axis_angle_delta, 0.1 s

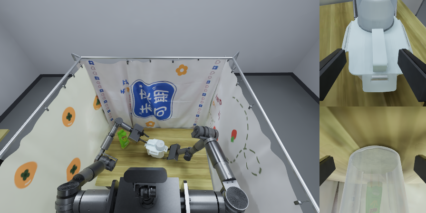R 468 -88 33, 19 68 -71, -96 27 -1, 80. L 527 81 211, -23 -79 -58, -96 28 -1, 53. Camera -124 -67 1369, 67 2 -74, 1 -100 -2

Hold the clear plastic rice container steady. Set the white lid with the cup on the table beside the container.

right position: -0.1 0.6 -0.3; rotation: -0.18 -0.16 -0.97 0.3
left position: -0.7 -0.7 -0.7; rotation: -0.42 0.89 0.16 0.1; gripper: 5.0
